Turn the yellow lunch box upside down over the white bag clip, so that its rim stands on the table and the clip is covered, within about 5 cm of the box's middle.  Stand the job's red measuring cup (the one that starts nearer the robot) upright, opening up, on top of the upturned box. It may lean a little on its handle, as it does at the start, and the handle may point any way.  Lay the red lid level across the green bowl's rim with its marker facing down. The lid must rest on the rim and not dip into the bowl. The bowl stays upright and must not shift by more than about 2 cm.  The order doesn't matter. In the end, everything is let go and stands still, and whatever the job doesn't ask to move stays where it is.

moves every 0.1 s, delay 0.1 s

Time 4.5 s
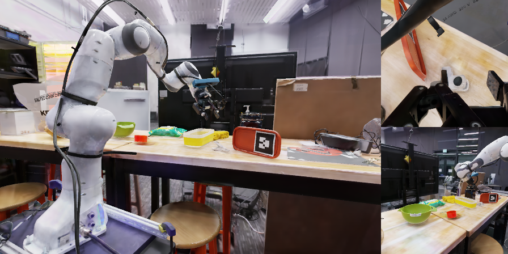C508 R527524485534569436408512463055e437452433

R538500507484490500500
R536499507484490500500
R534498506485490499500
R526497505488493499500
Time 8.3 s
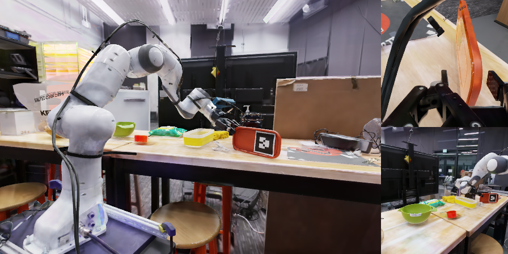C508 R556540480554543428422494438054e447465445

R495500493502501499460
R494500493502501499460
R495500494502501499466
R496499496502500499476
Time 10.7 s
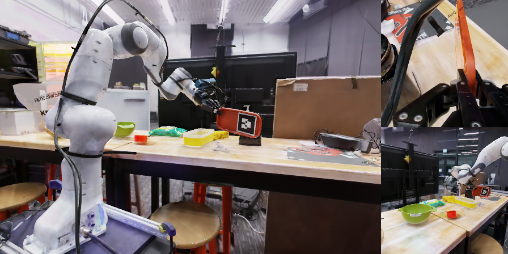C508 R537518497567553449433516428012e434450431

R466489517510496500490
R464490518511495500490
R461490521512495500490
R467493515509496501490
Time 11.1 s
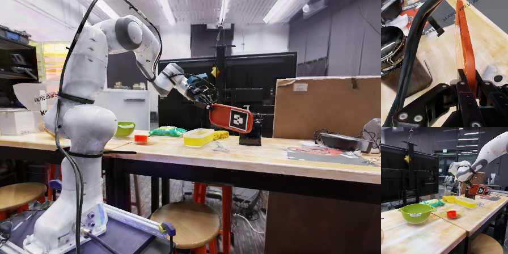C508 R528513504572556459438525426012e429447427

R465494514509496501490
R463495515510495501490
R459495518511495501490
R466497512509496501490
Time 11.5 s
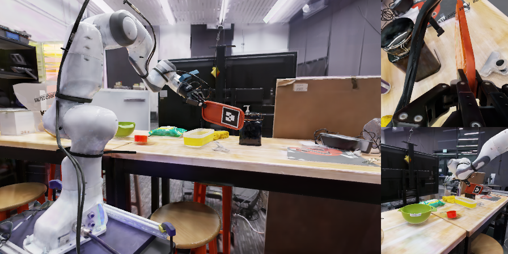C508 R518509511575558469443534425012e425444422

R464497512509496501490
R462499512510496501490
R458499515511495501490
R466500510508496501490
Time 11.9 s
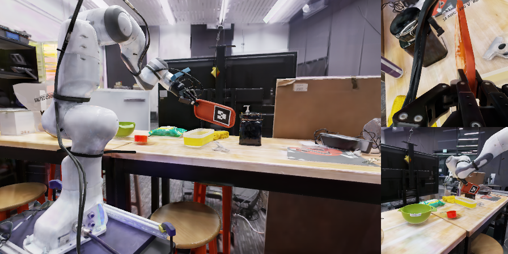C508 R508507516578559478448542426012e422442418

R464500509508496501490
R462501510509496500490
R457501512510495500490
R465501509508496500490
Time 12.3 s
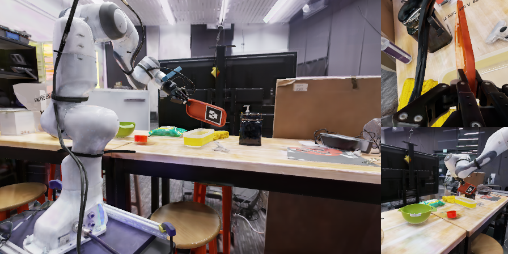C508 R496507521579560488452549427012e418441414

R464501508508496500490
R463501509508496499490
R459502511509495498490
R466501509507496498490
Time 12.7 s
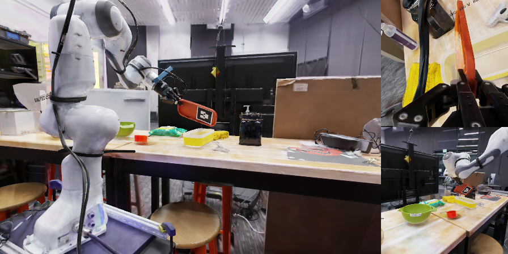C508 R483507525580560498456556430012e415440410

R465501509508495498490
R464501510509495498490
R460501512510495498490
R467500509507496499490
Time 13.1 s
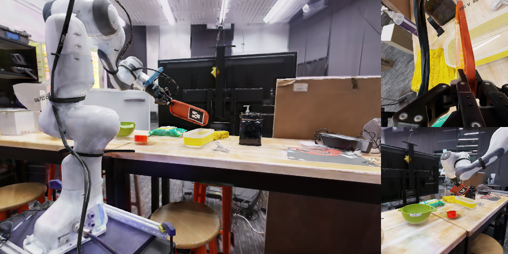C508 R471508529582557507462563433012e413440407

R466500510507496499490
R465500511508495499490
R460500513510495498490
R467500510508496498490
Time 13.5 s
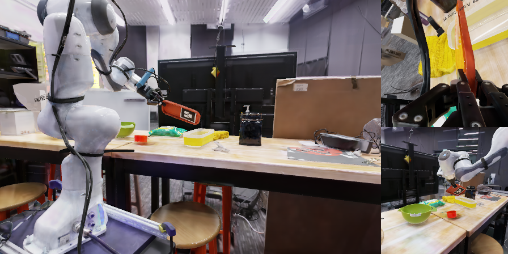C508 R461508532582556515465568436012e412439406

R466500510508496498490
R465500511508495498490
R460500513509495498490
R467500510508496499490
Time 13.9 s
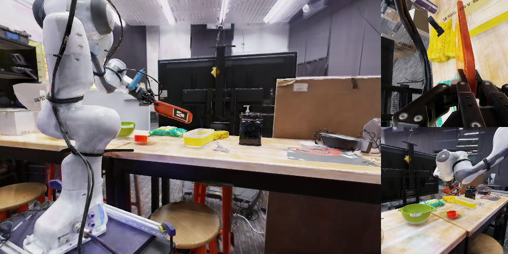C508 R449508535582552524470574440012e410439405

R466501510508496499490
R465501511509495499490
R460502512510494498490
R467502509508496499490
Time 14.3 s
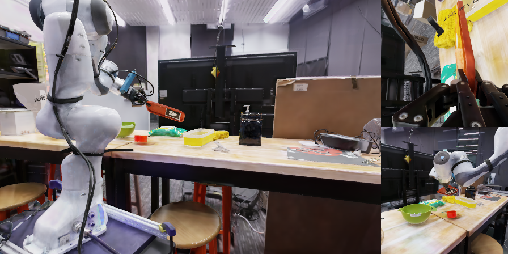C508 R437508538581548533475580445012e408439405

R466503509508496499490
R464504509508496498490
R459505511509495498490
R467505509507496498490
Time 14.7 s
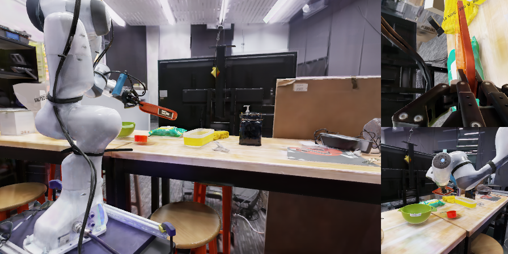C508 R425509540580543542480585452012e407439404

R466506508508497498490
R465506507508497498490
R460507507510497497490
R469506506507498498490
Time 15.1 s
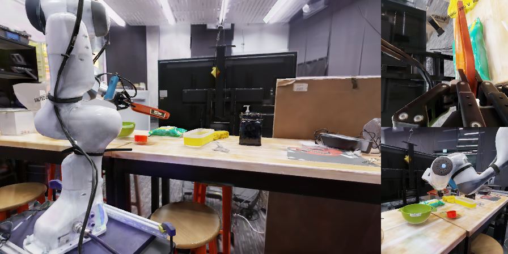C508 R413510542577538551484590459012e406440405

R467506505508498497490
R466506505509498497490
R460507504510497497490
R468507503508498497490
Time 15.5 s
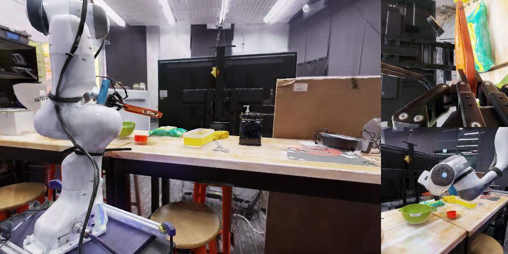C508 R402512543575531559488593466012e405440408

R467508502508498497490
R465508502509498497490
R460509502511497497490
R467509502509498497490
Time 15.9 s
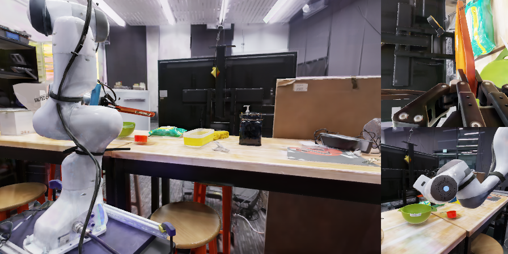C508 R390514542572524566492596475012e403441411

R466510501509498497490
R465510501509497497490
R461510500510497497490
R466509500509498498490
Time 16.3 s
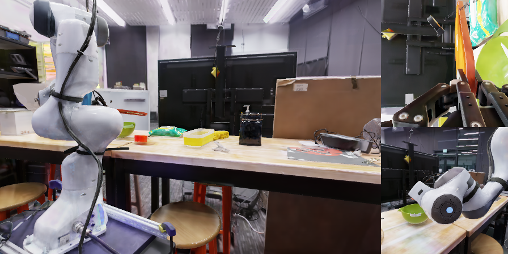C508 R378517541568515572495599484012e401442416

R469509501508499498490
R474507503507499498490
R477506504506500498490
R480506504506501498490
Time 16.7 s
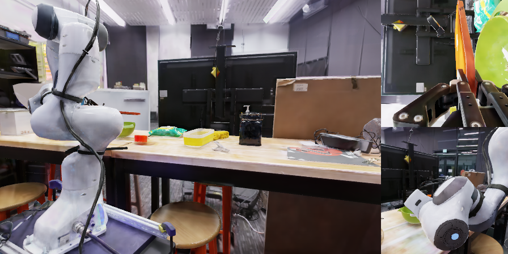C508 R369519539564508577497600492012e398444421

R483505504505501498490
R486505505504501499490
R488504505503502499490
R490503504503502499490
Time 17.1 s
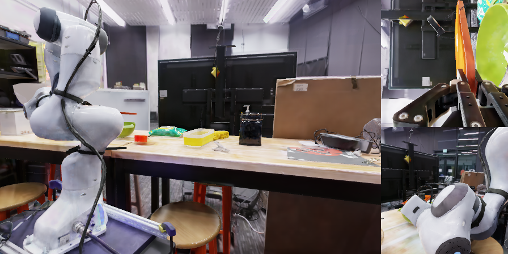C508 R363520539562504579498600496012e397446425

R490502504503502499490
R490503503503502498490
R493503504502503498490
R496502504501503499490
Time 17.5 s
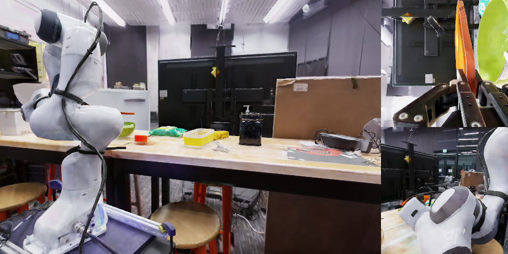C508 R361521539561502580499600499012e396447426

R498502504501503499490
R499501504501504499490
R500500504501504499490
R500501504500504499490
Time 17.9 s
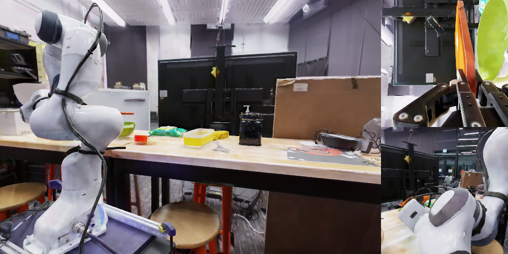C508 R360521539561501580499600500012e395447427

R500502504
R500502503
R501501502
hold
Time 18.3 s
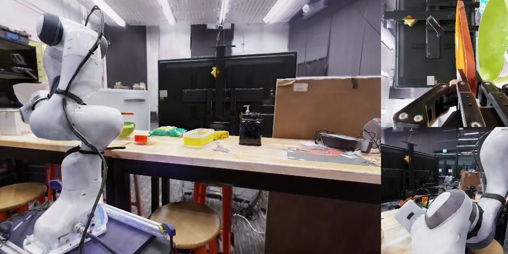C508 R359521540562500578499600501012e394448430

hold
R501499498
R501499498
R502499498
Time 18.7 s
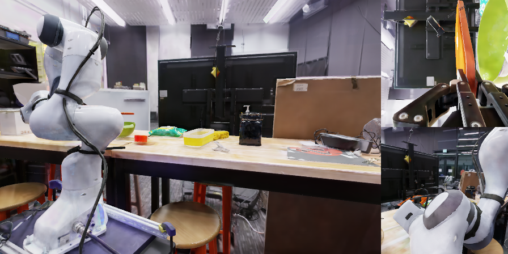C508 R359522541563500578499600500012e394449430

R502499498
R502499498
R502499498
R501499498
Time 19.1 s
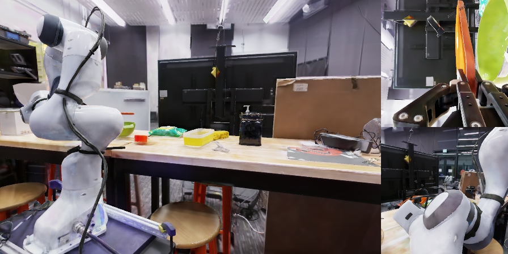C508 R359522540563501578500600500012e394449430

R501498498
R501498499
R500498499
hold
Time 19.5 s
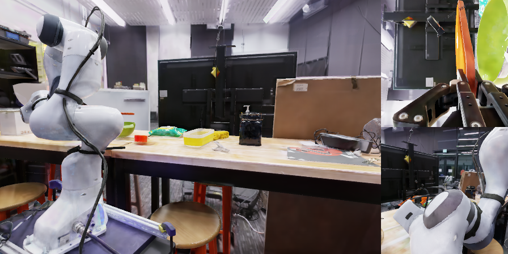C508 R360521540563501577499600500012e394449430

hold
hold
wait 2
R506513504501499499490
R510522507
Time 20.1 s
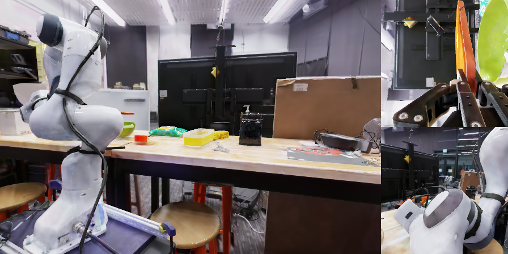C508 R360521540563501577500600500012e394449430

R512528511501498499490
R509529513502497500490
R503523513503496500490
R499521512503496501490
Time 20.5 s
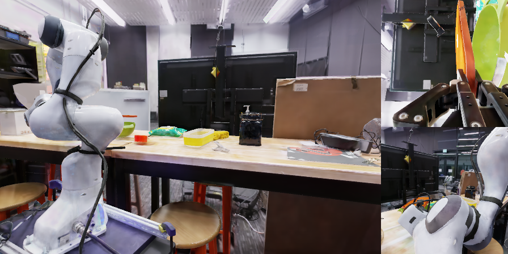C508 R364527541564500577502600498012e394450432

R496519510503496501490
R495518508503497501490
R494517508503497501490
R494516507503497501490
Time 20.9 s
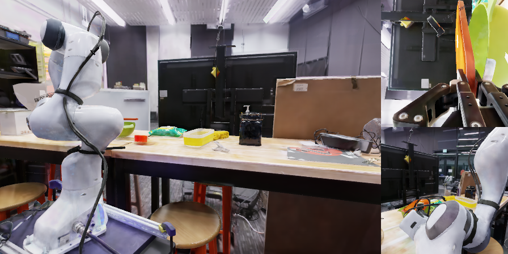C508 R365531541563500577502600498012e394451434

R495513507503498501490
R495512507504498501490
R495512507504498501490
R494510507504498501490
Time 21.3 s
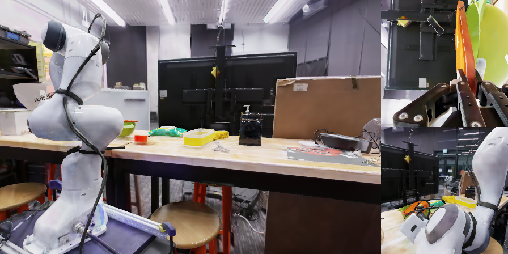C508 R365535542563501578501600498012e393452436

R494507507504498501540
R494506506504498501540
R494505506504498501540
R495505506504498501532
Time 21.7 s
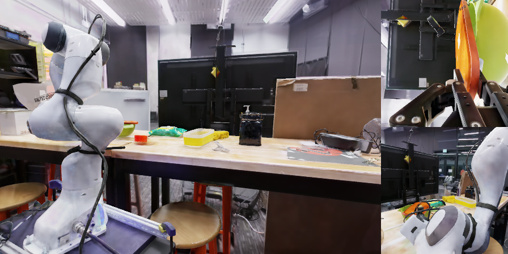C508 R365535542563501578501600498031e393453437

R495505507504498501523
R496505506503499500514
R497504504502500500505
R498502503
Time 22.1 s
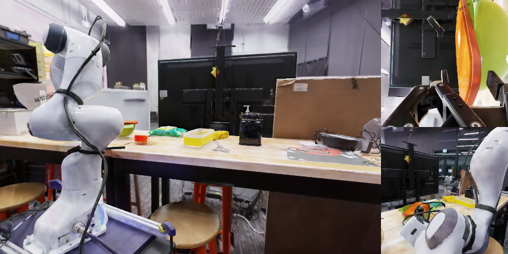C508 R364536543562499579501600501054e393454438

R498500502
hold
hold
hold
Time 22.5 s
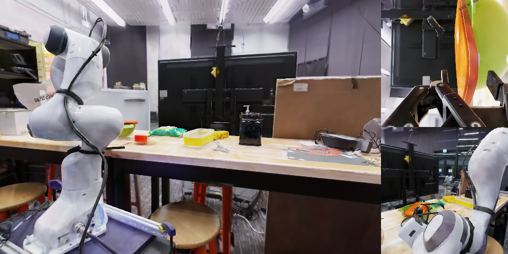C508 R363537543562498579501600502054e392455440

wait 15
R492500487
R483500475
R483500475
R479495470
